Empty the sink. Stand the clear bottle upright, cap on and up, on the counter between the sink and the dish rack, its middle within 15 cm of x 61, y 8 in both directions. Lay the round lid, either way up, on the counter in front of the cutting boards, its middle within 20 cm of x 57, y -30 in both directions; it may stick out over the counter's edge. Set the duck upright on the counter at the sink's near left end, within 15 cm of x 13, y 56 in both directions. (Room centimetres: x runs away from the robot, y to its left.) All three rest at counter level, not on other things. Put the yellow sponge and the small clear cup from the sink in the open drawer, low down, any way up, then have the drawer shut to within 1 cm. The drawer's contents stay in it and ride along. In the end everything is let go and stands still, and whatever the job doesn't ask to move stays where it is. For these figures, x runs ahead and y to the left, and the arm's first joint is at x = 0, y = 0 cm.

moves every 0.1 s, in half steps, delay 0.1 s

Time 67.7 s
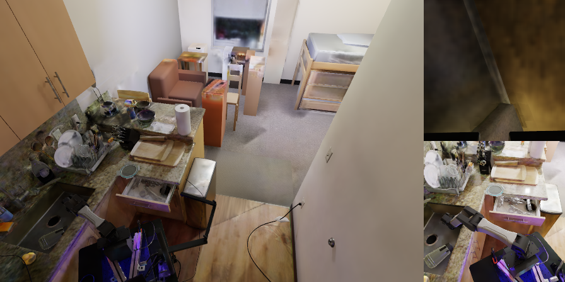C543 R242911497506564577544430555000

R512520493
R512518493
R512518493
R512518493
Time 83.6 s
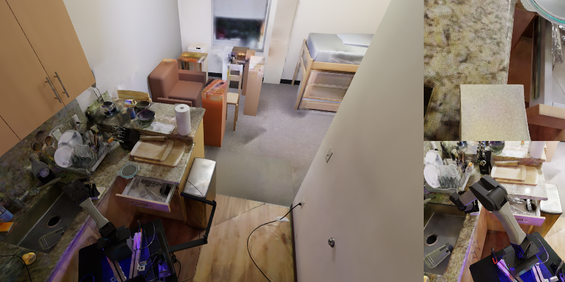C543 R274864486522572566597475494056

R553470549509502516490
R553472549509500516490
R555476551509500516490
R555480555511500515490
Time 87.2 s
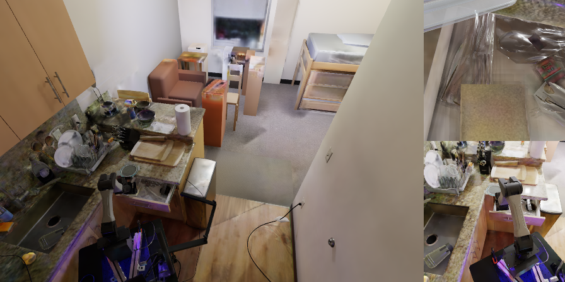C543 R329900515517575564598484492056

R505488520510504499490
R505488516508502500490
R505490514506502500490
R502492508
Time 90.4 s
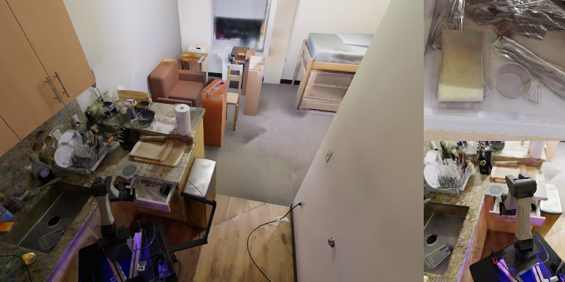C543 R337883487517576563598489486074

R511524447505506516500
R512530455507506516500
R514546461505506514500
R516560459503506514500
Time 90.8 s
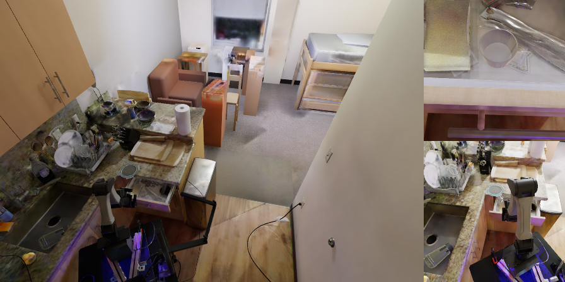C543 R340888476516577561598493483074

R516564465503506514500
R516556495509504512500
R517546523514502509500
R513520559522500507500
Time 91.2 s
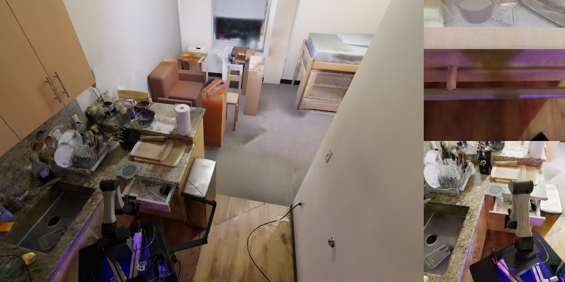C543 R344901467516581556598495478074

R510500582526496505500
R506486586526494503500
R506488574520494501500
R508496570516496499500
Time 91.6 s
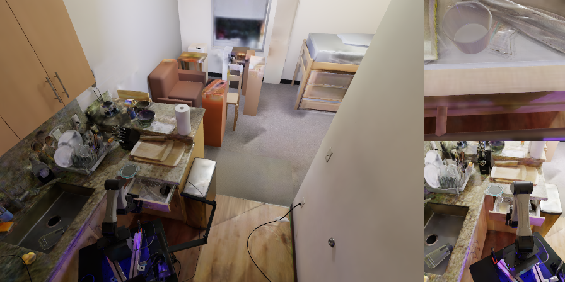C543 R347902478517574565597499477074

R512502573514496499500
R512500583516496499500
R517492599522498499500
R519488607526498497500
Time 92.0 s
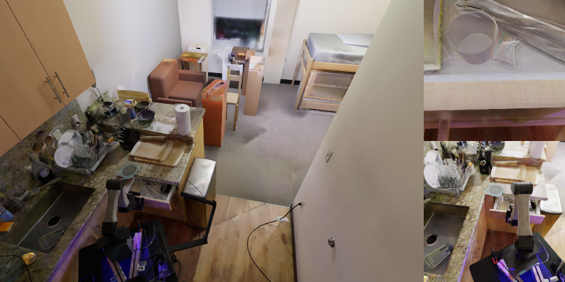C543 R348904486516571569598499478074

R522490609526498497500
R522490609526498497500
R522488609526498497500
R522486609526498497500
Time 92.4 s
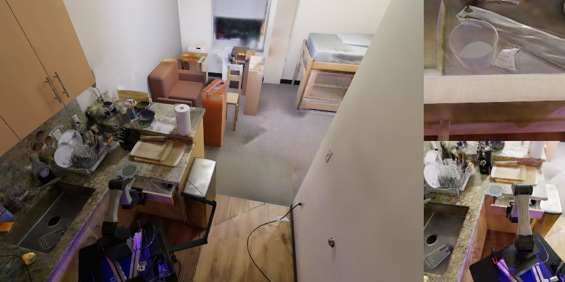C543 R351905501518563576598499478074

R521488607524498497500
R521488605524498497500
R519490603524496497500
R519490597520496499500
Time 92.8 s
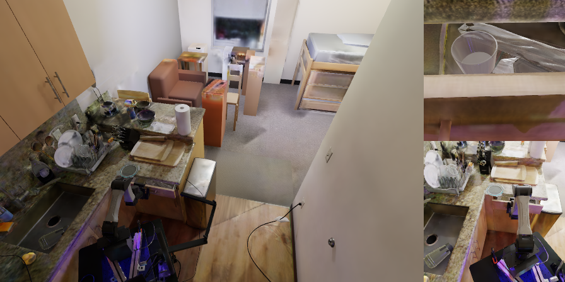C543 R355905517519553582597499478074

R516492585518496499500
R514492571514496499500
R511492554510498499500
R508494544506498500500
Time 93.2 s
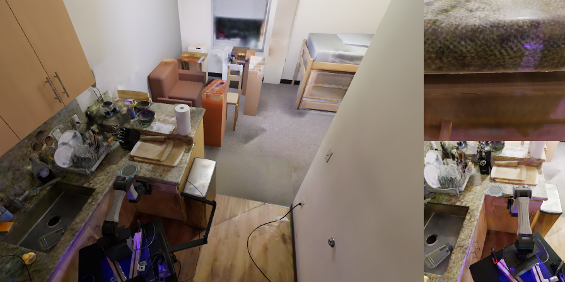C543 R357905529520546587597500478074

R508494538
R506494536
R506494530
R505494526
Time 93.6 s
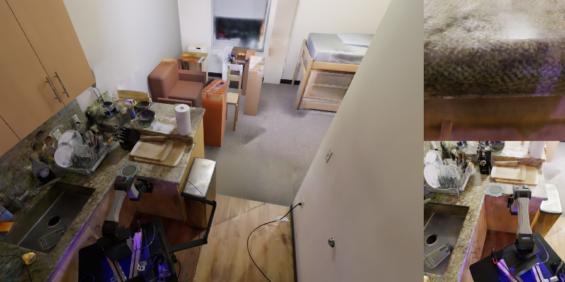C543 R358905534521545587597499477074

R503496526
R505494528
R506494530
R505496526
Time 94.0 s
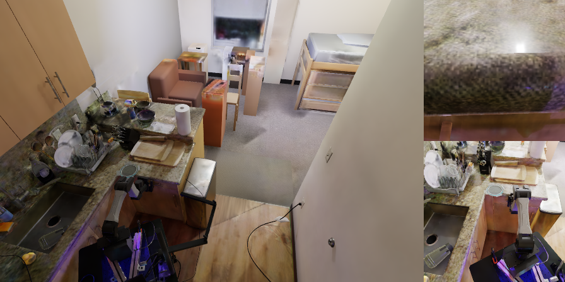C543 R359905536521545587597499477074

R503496520
R503496516
R503494514
R501492514
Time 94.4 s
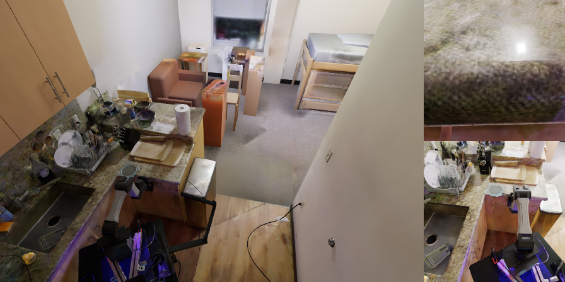C543 R359905537520545587597499478074

R501492514
R501492514
R503492512
R503490512
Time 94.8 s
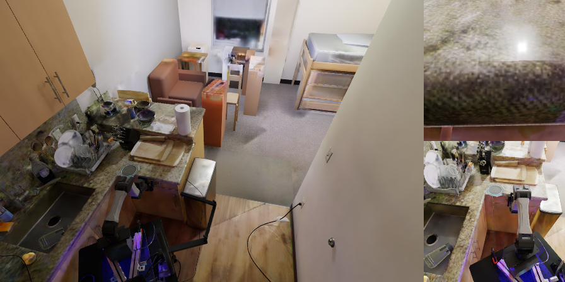C543 R359905537519546587598500478073

R503490512
R503490512
R503490512
R503488510
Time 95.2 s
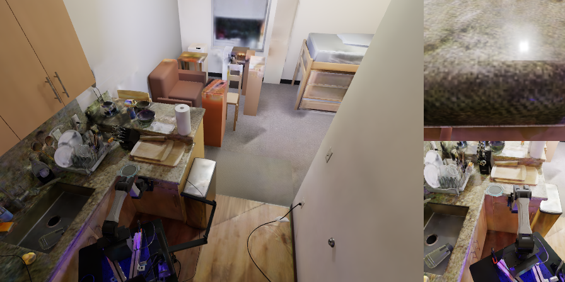C543 R359906538518546587598500479073

R503488510
R497486480
R490484452
R487484441
R476480425498496498500
R469466436498492498500
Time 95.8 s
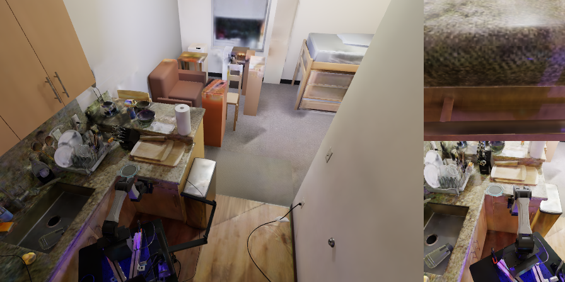C543 R358907531518546587598500479073

R467454444500490496500
R466452458502488496500
R473464473502490496500
R473474473498488496500
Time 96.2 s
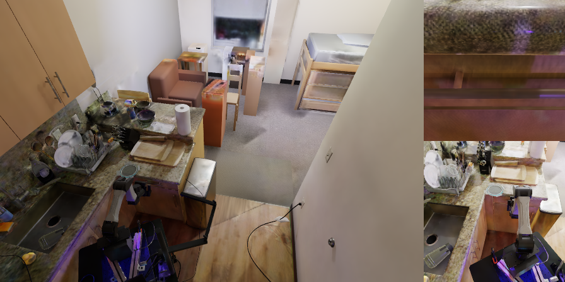C543 R355903523517547587598499481073

R471478473496488496500
R468480470492486494500
R469478474494486494500
R471480475494486496500
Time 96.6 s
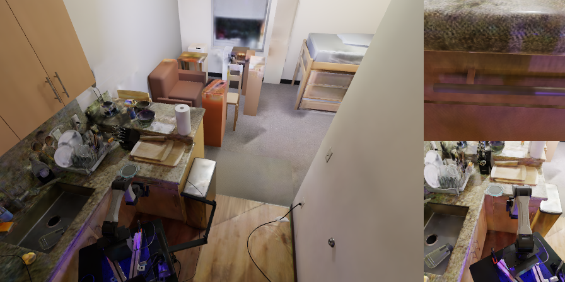C543 R353901521515547587599498485073

R475486473492488496500
R475488471492488496500
R474488469492488496500
R477492471492490496500
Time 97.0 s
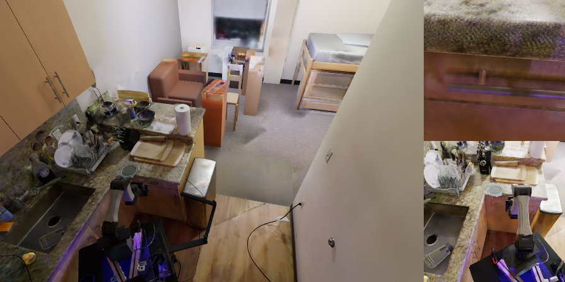C543 R350899519512547587599496488073

R483492475492492498500
R487494479492492498500
R487494479492494498500
R487496479492494498500
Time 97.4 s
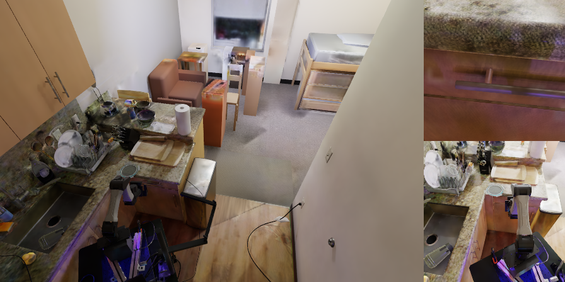C543 R349898519510547588599496491073

R489500477492494498500
R491502480492496498500
R493506486494496498500
R495506490
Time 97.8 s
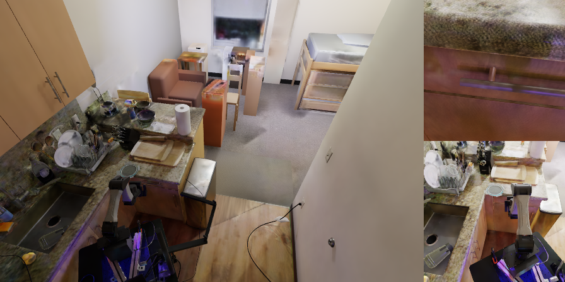C543 R348897517509549587600495492073

R498504494
hold
hold
hold
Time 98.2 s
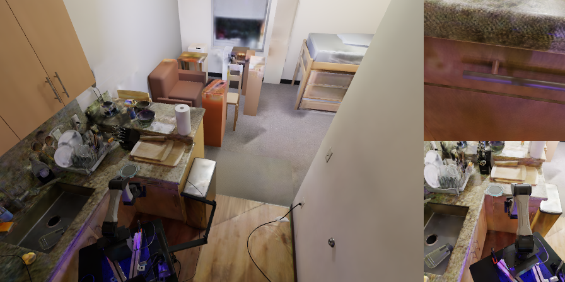C543 R348898516508550586600494494073

hold
R477486487496490498500
R452476470490478495500
R432466461484466491500
R422464464483460489500
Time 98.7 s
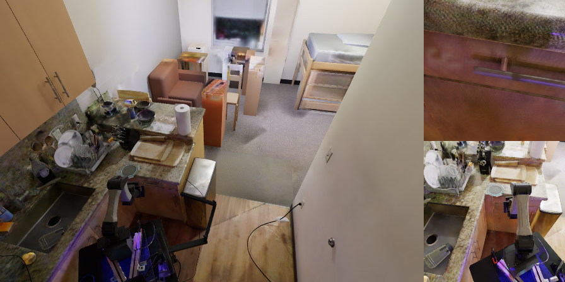C543 R344895513504553585600493500074

R424470462481458487500
R428480454479458487500
R429486446475458485500
R429488446475458485500
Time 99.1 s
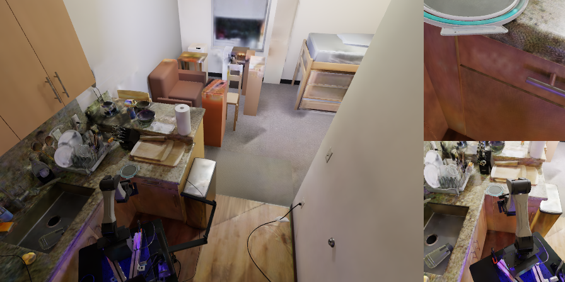C543 R331887509489558581597488522074

R427486446475456485500
R429486446475456485500
R431486441475456485500
R433488437473456483500
